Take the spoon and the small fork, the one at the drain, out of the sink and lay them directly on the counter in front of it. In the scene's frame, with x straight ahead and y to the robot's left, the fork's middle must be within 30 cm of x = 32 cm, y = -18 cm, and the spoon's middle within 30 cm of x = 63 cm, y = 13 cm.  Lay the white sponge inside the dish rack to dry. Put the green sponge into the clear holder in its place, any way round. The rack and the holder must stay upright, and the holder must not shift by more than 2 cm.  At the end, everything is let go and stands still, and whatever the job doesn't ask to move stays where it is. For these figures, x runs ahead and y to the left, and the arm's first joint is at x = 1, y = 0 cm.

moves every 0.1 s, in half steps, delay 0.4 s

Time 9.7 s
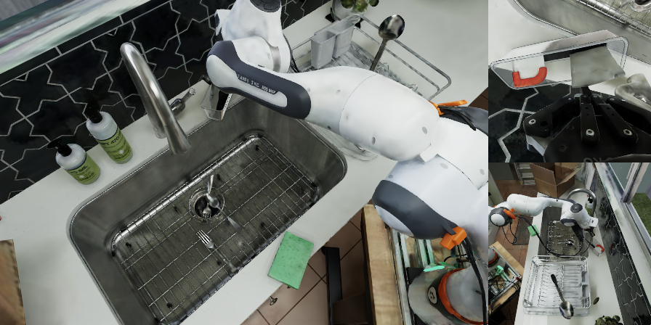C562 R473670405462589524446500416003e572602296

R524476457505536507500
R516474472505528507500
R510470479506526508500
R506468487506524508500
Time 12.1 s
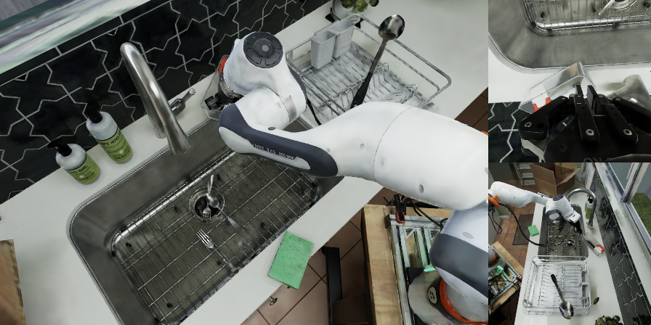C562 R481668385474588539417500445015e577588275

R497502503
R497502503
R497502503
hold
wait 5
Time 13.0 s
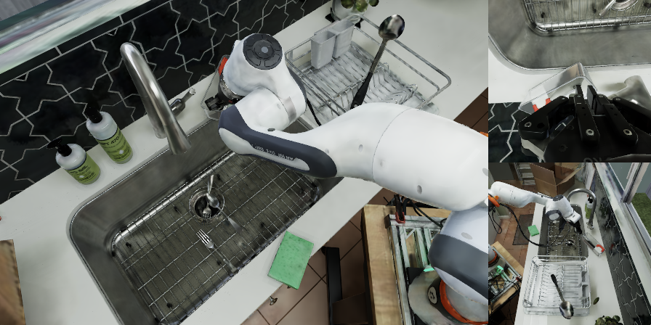C562 R481669385474588539417500445015e577588275

R504522493
R510546482
R509568481
R507582482
R501584487
R498582493
R493564505496500505500
R491546513496500505500
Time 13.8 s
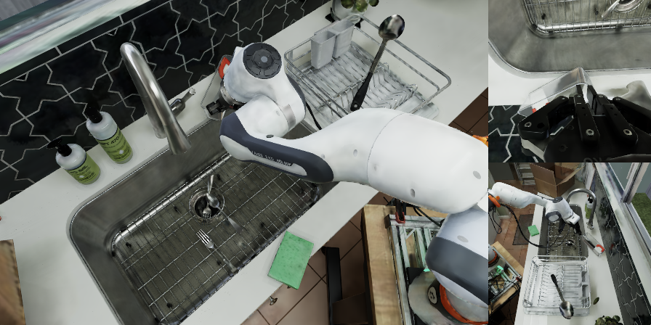C562 R482676384475588540417502444015e575590275

R487526521496498505500
R482510524496498505500
R478502526496496505500
R476502524497496503500
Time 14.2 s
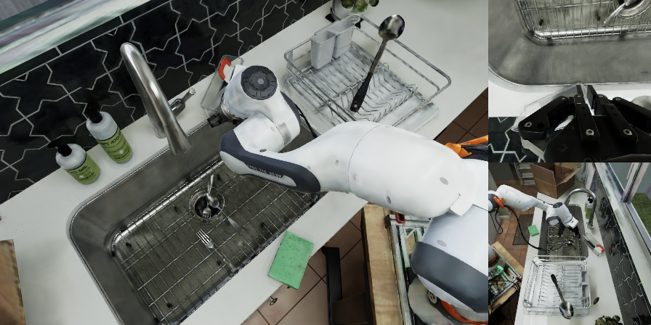C562 R482685383476588541416502445015e572592275

R478504523496496502500
R478506523494496500500
R495496503494494500500
R512486484494494500500
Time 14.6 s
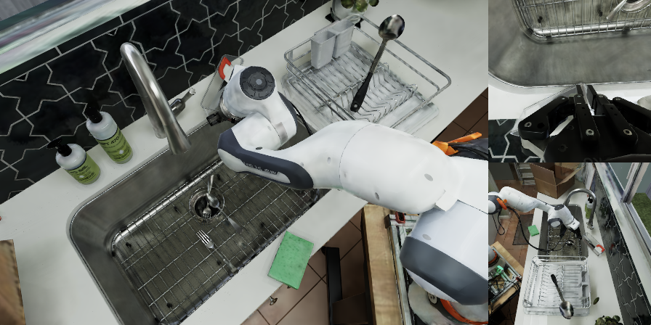C562 R480687387475588541416501446015e570595277

R525466471488500505500
R536448465482506508500
R542432467471516515500
R545424470463524518500
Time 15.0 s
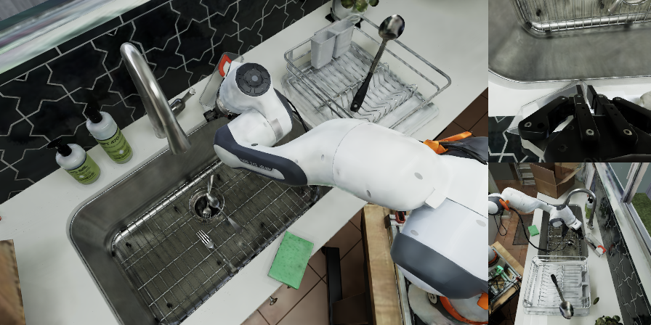C562 R478687389475587542416502446015e569596279

R541428477458528521505
R534436485456530523505
R524452494456532526509
R514464502458532524500
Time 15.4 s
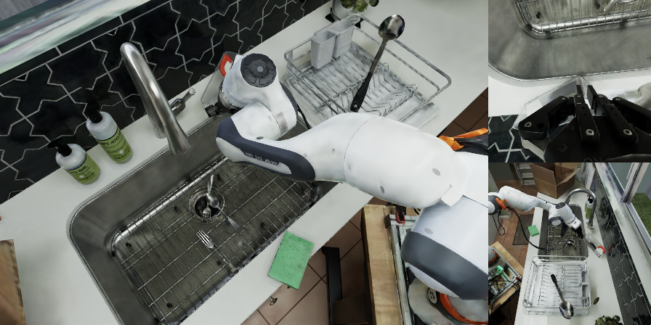C562 R481681389474588539413496450015e572593278

R505478507458532524508
R495486509458530524505
R490492515459530526509
R486496519459530526505
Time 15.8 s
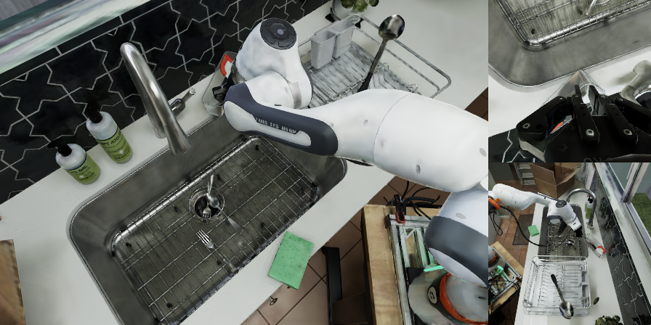C562 R486671389470591528408479467022e578589281

R485498524461532524508
R483500525461532524505
R482500524462530523510
R482498521466526521505
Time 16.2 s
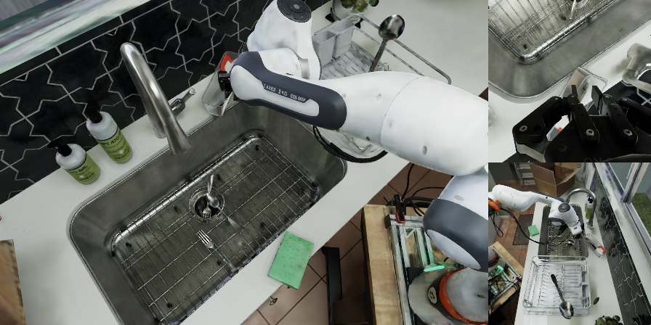C562 R487669392463591518407465488032e579589285

R483496517470522519500
R483494514471520518504
R482494511473518519500
R482494511473518519500
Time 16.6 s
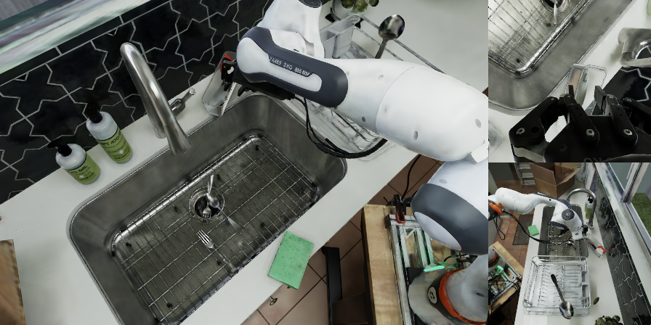C562 R487669397456589510411455510041e579592290

R485494508477514514500
R485494503482508511500
R486492498488504508500
R484492494491500508500
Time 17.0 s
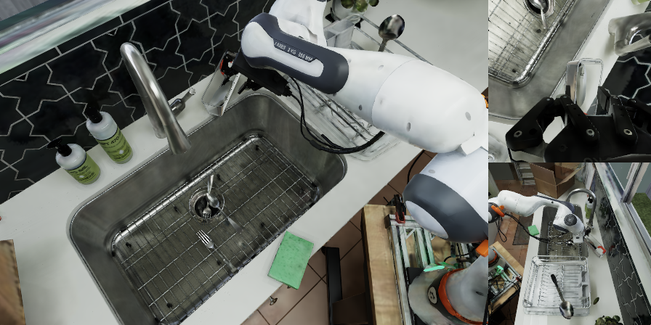C562 R487669400450587505417451525048e578594294

R487494491491500508500
R487494491492498506500
R488494492492498506500
R491494495493498505500
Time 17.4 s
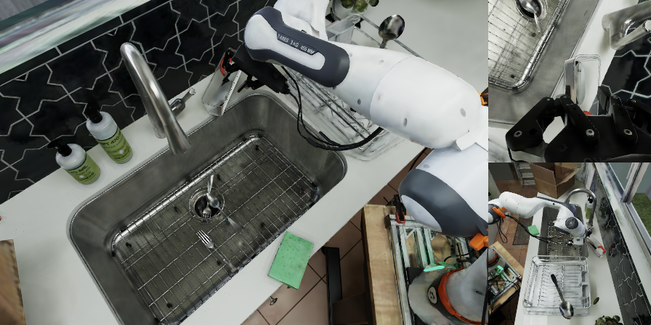C562 R487669402448585504420450532048e578595296

R496496499
hold
hold
hold
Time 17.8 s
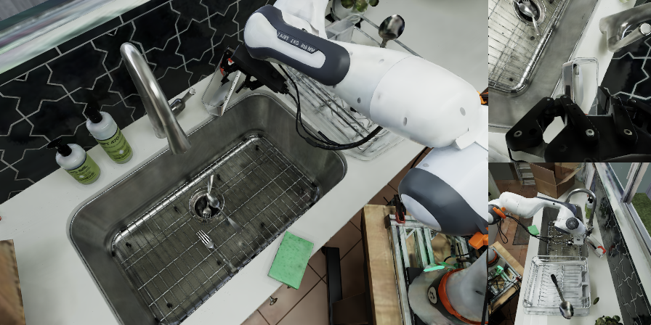C562 R485669401446584502420449532048e578595297

hold
hold
hold
hold
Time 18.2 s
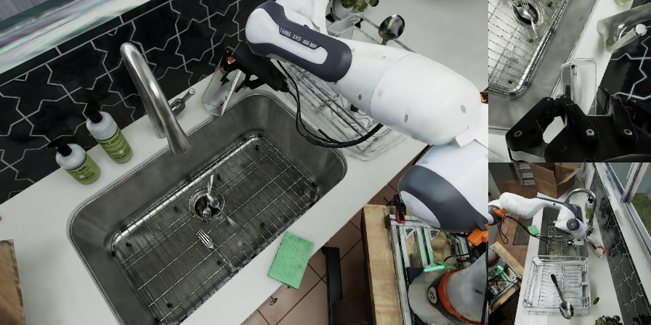C562 R485669401445584500421449533048e579596298

R499514502504494501500
R498524506507490501500
R496530507509486502500
R494532510509488502500
R491526511507492501500
R488522511507494501500
R489512509507496501500
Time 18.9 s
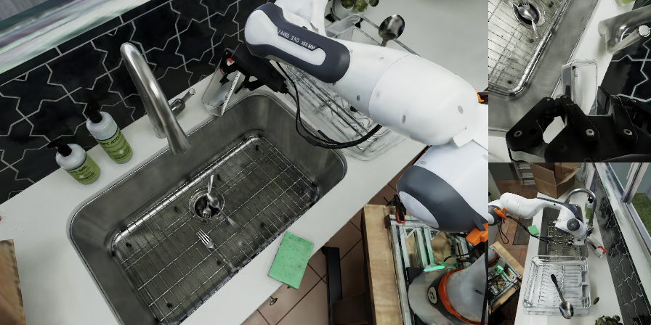C562 R485670401445584499420448531048e578596298

R489512509506496502500
R489512509506498502500
R488514511506498502500
R491512511507498504500
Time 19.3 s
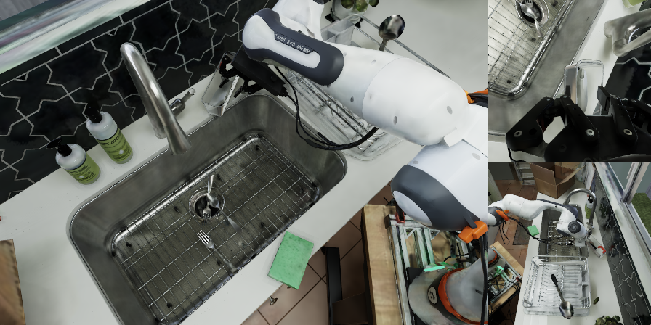C562 R484675401446584498419449528048e577598299

R492508512509498502500
R495504512507498501500
R498502511506498502500
R499500510506498502500
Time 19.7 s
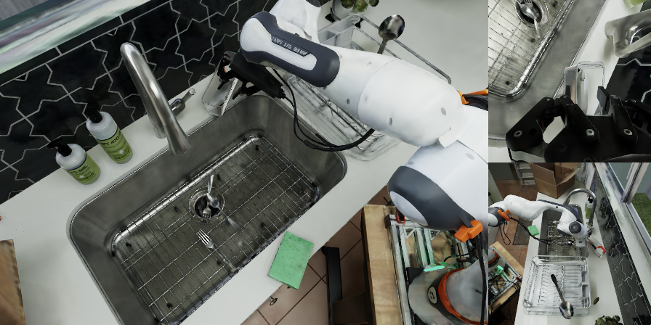C562 R482676400446584497419449528048e576599300

R499500510506498502460
R499502507506498502460
R499502504504498501460
R500502500503500500466
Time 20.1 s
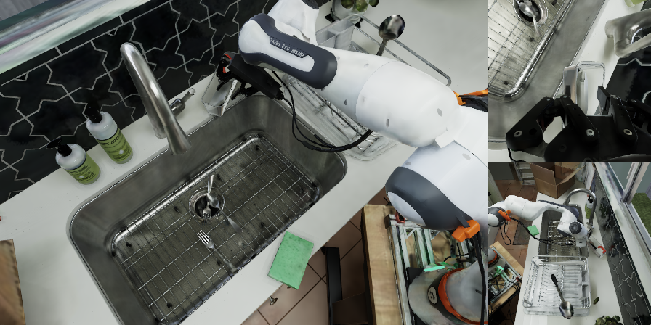C562 R482677401445584498419448528048e576600300

R501502498500500500477
R501502498500500500487
R503500497500500500495
R503500497500500500495
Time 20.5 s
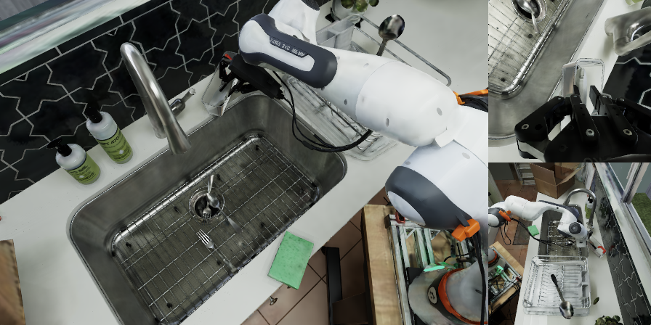C562 R482677402445583500419447526013e576600300

R503500497500500500495
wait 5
R501498496
R501498496
R501498496
R501498496
R500496497
R500496497
hold
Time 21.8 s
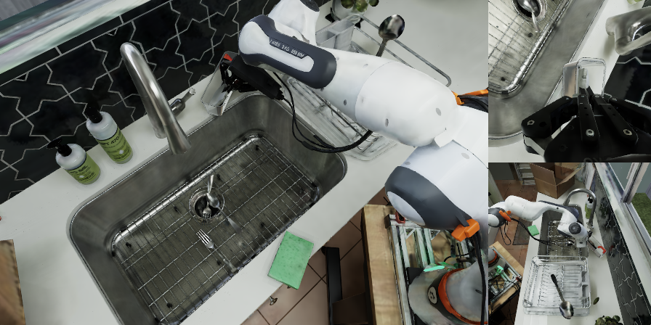C562 R482677402445583500419447526006e576600300

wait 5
R511466496
R521432494
R538402493500502500495
R555386492498504499495
R582390497499514502495
R604400505499522504495
R610422508500526506495
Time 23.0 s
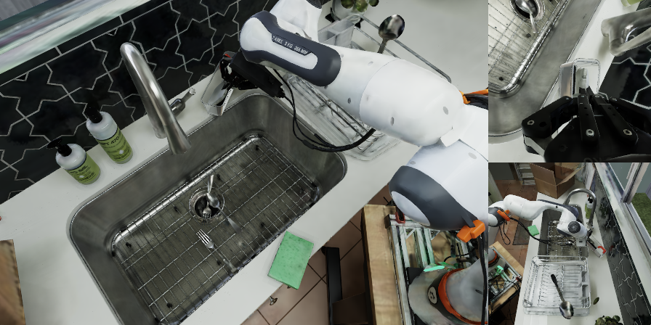C562 R482672402443582501420445525005e578598299

R606440510502526507495
R598452509502526507495
R567470502502520504495
R568476504502520504495
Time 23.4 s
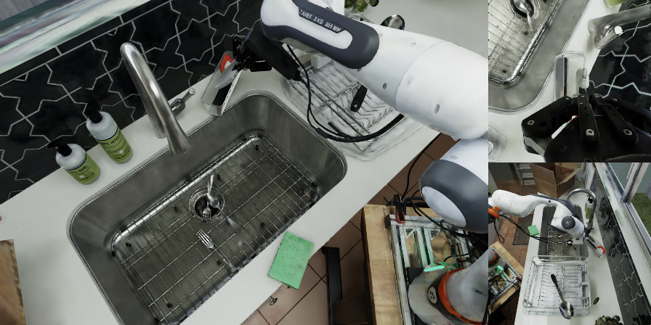C562 R492655404441580506424442527005e585590295

R574476506503520503495
R587474512503522503495
R570476508502518501495
R574478506502516504495
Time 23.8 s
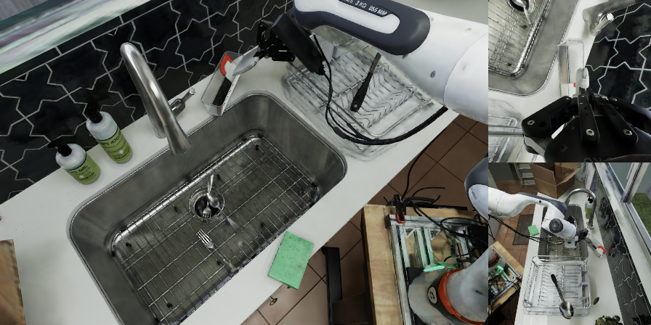C562 R506647407437577514430437534005e596581290

R580482506502516504495
R593486509503518505495
R574488506503514503495
R577488506503512503495
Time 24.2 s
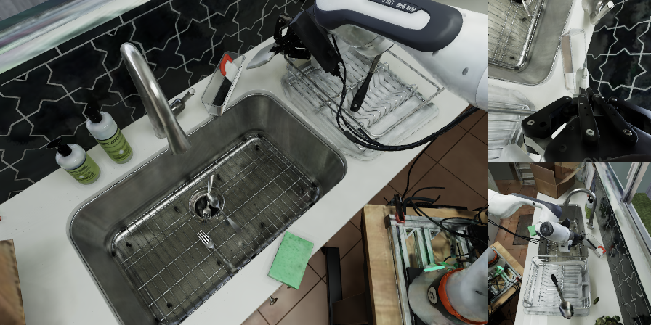C562 R515645409437575520434435538005e602578287

R581490507505510504495
R594492510506512505495
R577492509506508502495
R580490508505510504495
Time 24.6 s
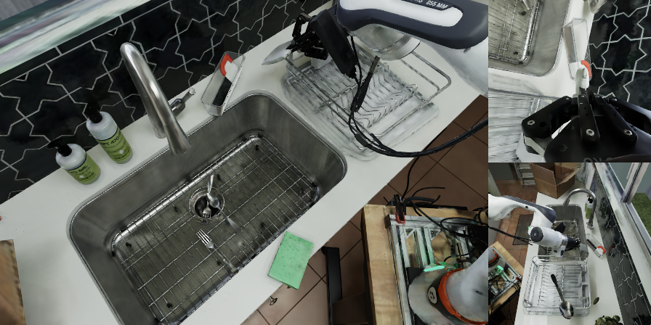C562 R527645410437573525440433542005e609575284

R583488511506510505495
R596490514506512505495
R578488514506508505495
R575502515506510505495
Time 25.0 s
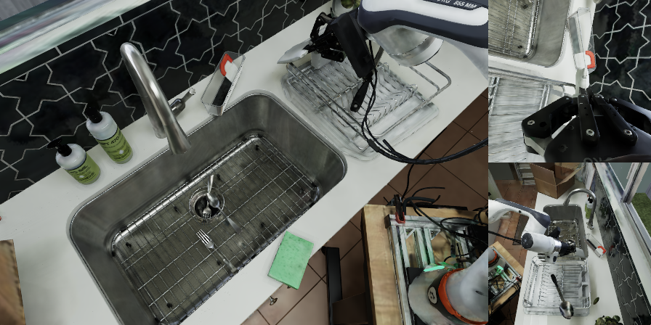C562 R538645410437571530443431545005e616573282

R573514516508512507495
R575526520508514507495
R563548522508514507495
R546562524508514507495
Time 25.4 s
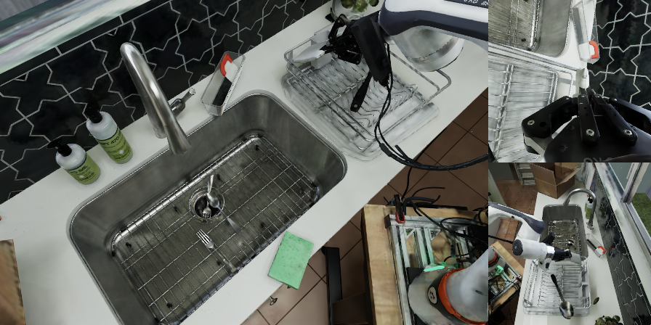C562 R549646411437570534447429546005e622572280

R530566526508514507495
R519568530507512501495
R511562536507510498495
R507552538507510498495
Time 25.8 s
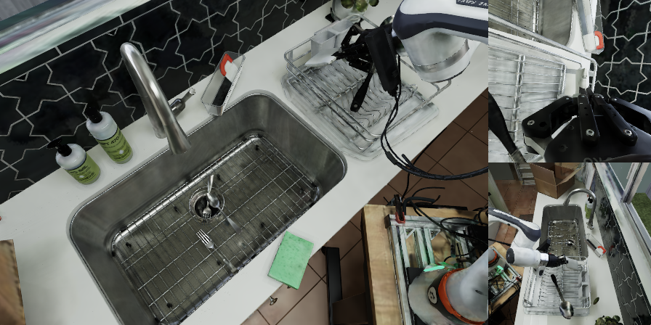C562 R558653411436567538452426548005e625572280

R506540539507508498495
R504530538507506498495
R503520537505504497495
R503512537505504497495
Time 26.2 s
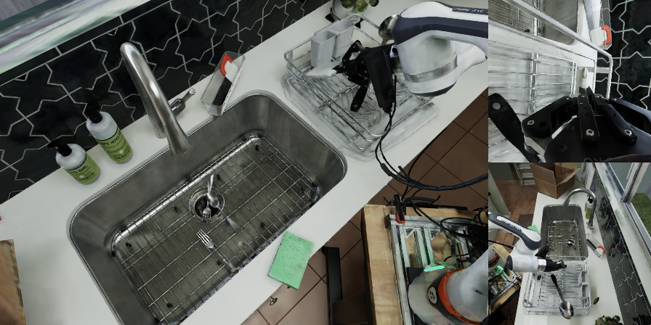C562 R561666410436564542457424549005e620573282

R501506535506502500495
R500502537506502500495
R498500536
R498502536
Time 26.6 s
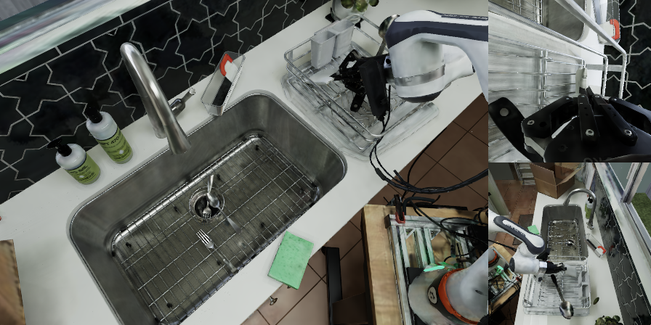C562 R561672411437564544458424550005e616574284

R498500536
R498498536
R498496536
R500496534503500500531
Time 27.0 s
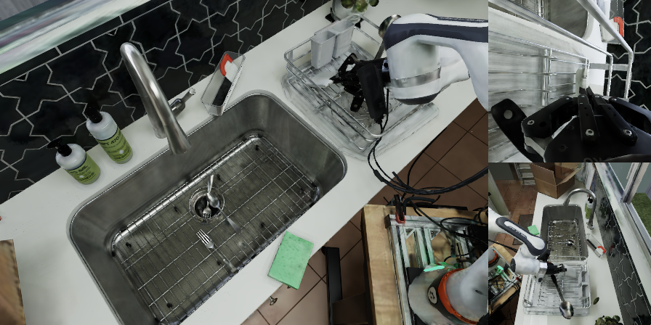C562 R561675411437564545458424550005e614574285

R500496534503500500531
R499496531503500500529
R502494525503500500519
R501492517503500500509
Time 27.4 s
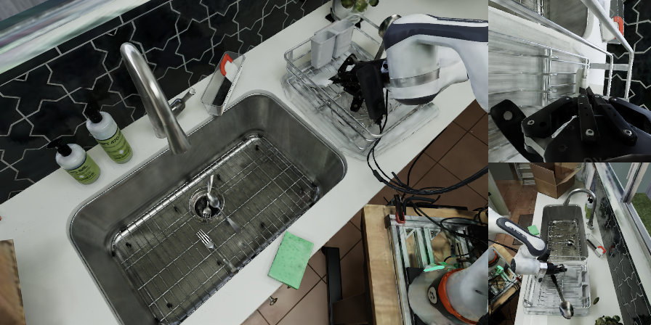C562 R561675411437564545458424550006e613575285

R502490507
R500492500
R500494494
R501496493
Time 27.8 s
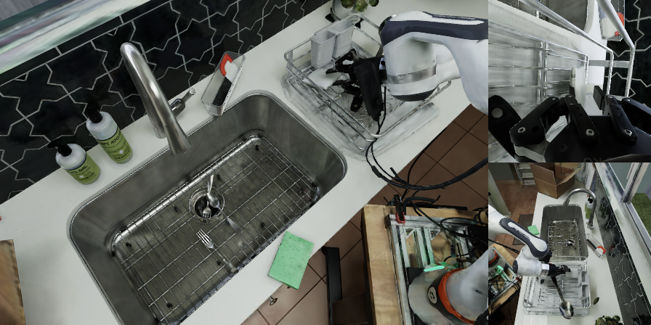C562 R561675415438564546458424549036e610576287

R501496493
R501496493
R501496493
R499496492
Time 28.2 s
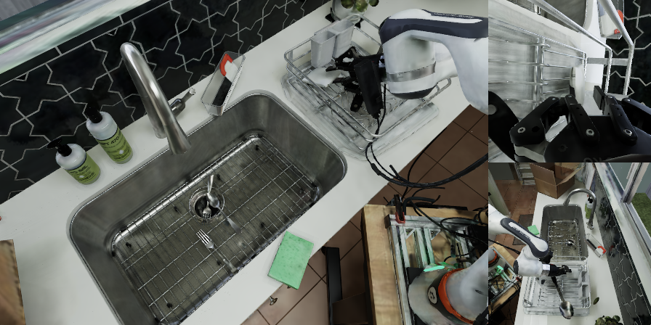C562 R561675416438564546458423549036e609576288

R499496492
R501498493
R501500493
R500502494
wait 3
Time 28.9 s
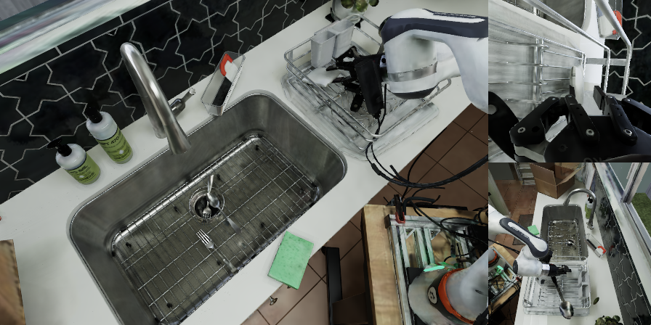C562 R561674416437563546458423548036e610576287

hold
hold
R509484492
R523468483
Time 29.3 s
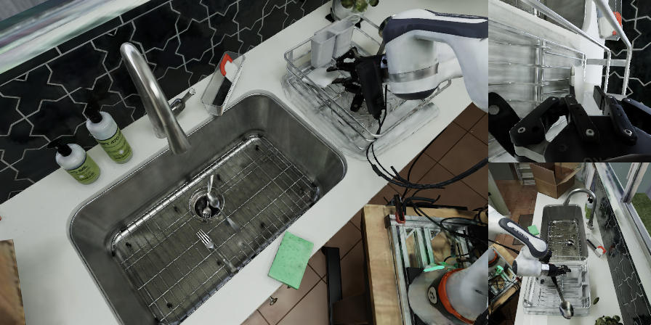C562 R561674415437563546458423548036e611575287

R536440468498500499505
R546414456494500500505
R534388442487496499519
R520406449487498502515
R509396444483496501512
R476424424473492498514
R444444403464486493512
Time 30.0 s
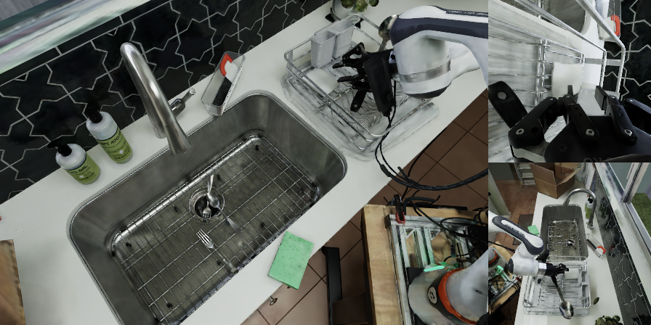C562 R565668412438565544454425547042e619573283

R417474391458484490517
R407500390456484486507
R407520393455484485513
R410530396456484483506
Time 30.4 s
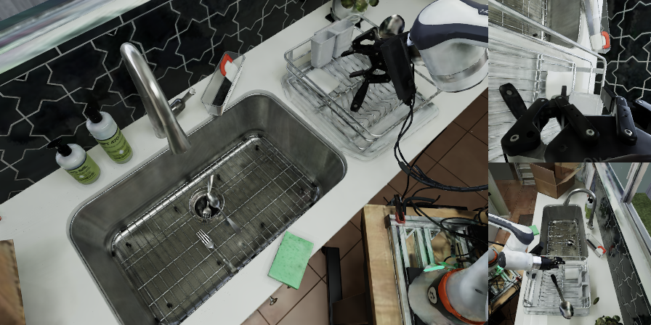C562 R564653403436569534451429550064e634571275

R423536393458484482510
R433544391458484482505
R448552386459484480505
R459558382460484479500
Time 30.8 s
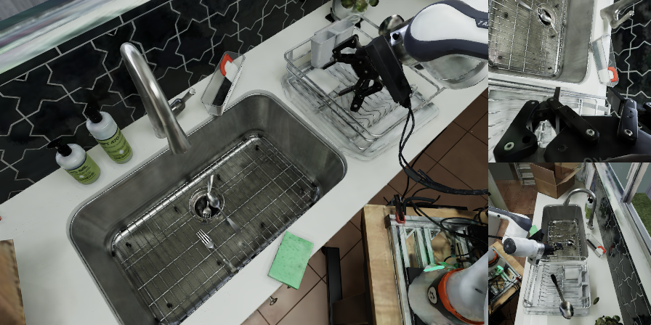C562 R549651384436576512441441555079e636571271

R476564378462486480500
R485570373462486480500
R495572369465488480500
R498572365465488480500
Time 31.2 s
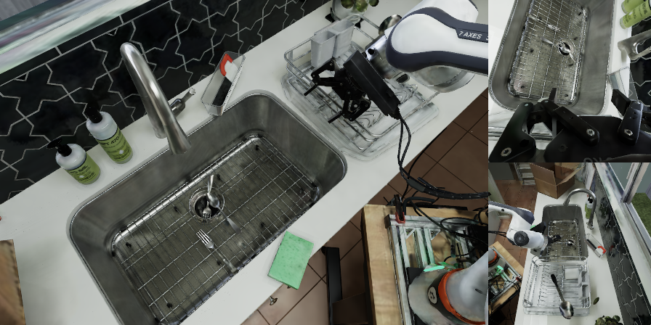C562 R539655365440579489431456557087e634571271

R497570363466488481500
R496566361465488483500
R495560369466490484500
R492554374468490485500
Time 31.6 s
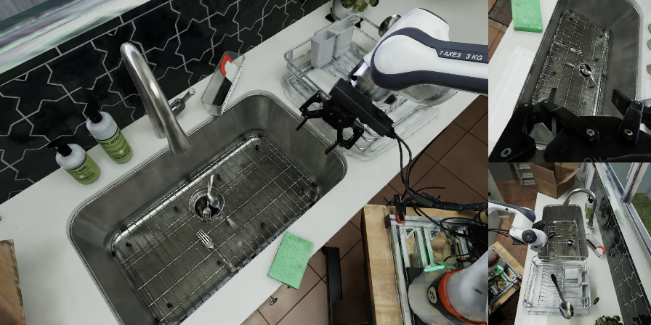C562 R536664345448579469422470555088e633571271

R493548388469492487500
R493544401472494486500
R493540420475496486500
R492538432479498487500
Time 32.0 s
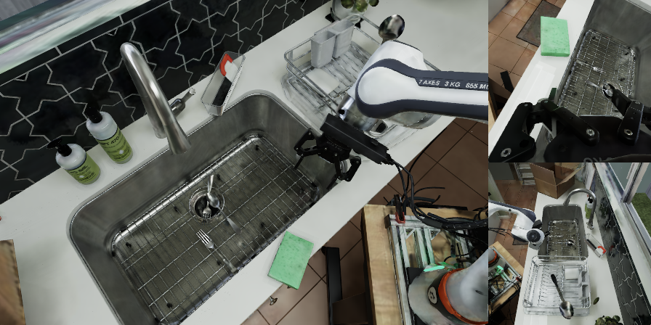C562 R536674324457576452414483549088e632571271

R492532448481498489500
R491528458485500490500
R493520478489502491500
R492516491492504493500
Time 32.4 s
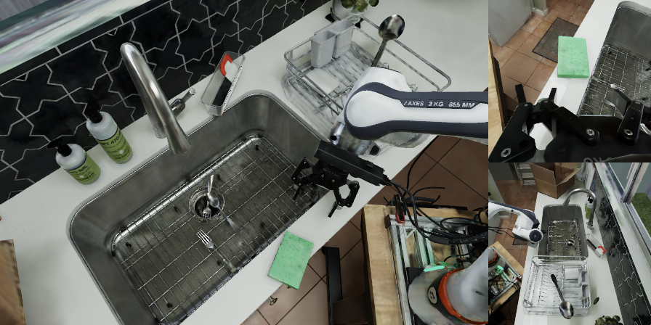C562 R535680307464571439410493544088e630571272

R493510499494504495500
R495508503494504495500
R493508505494504495500
R493508505495504493500
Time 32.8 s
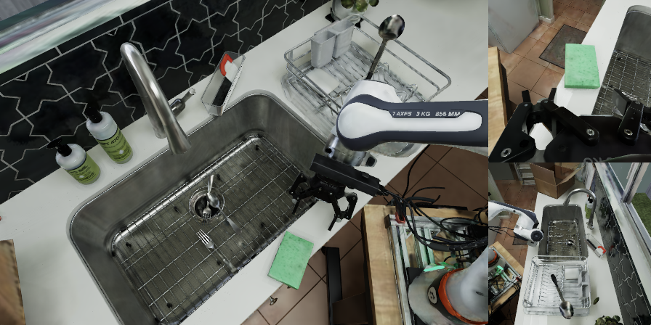C562 R535682302467569436409496542088e628571272

R493508508497504495500
R493504508497504495500
R493500508
R496498505
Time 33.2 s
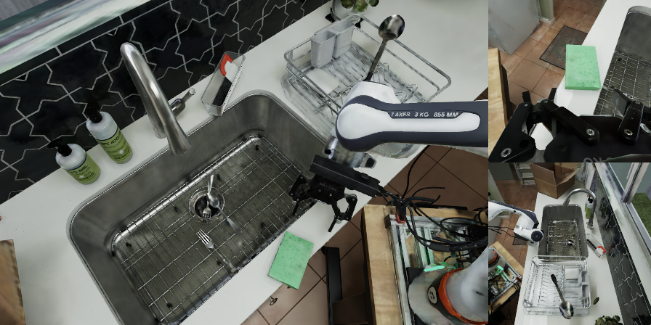C562 R535683301467568435410497543088e627571272

R497496503
hold
hold
hold
